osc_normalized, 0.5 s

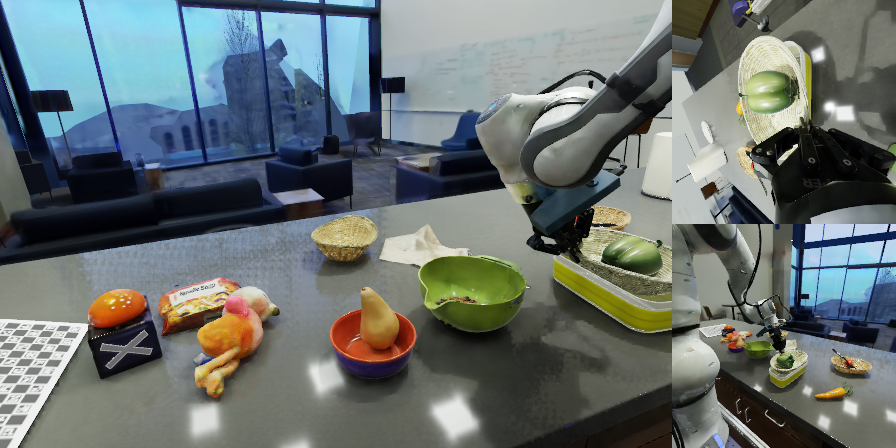R 435 -43 96, -17 -54 -83, 24 79 -56, 6. Camera -15 607 422, 89 -31 -34, -35 -94 -5

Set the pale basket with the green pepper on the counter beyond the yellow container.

[0.000, 0.001, 0.288, 0.000, 0.003, 0.008, 1.00]
